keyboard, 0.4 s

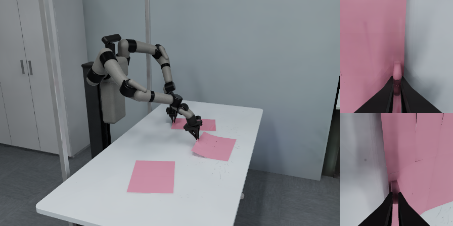R 160 761 1667, 32 94 -11, 88 -34 -33, 7. L 27 804 2035, 0 100 0, -99 0 11, 8. Camera 819, 0 34 94, 100 0 0

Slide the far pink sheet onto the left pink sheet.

R> x7 L> r9 e9 x8
